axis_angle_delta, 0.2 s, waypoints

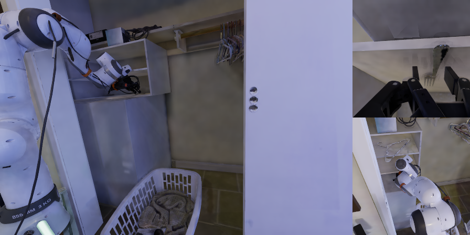R 633 377 844, 70 22 -68, -32 95 -2, 41. Camera 81 -621 849, 67 71 -21, 71 -70 -10

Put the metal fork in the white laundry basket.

position: 1.3 1.3 -1.0; rotation: 0.75 0.02 0.66 1.1; gripper: 4.1
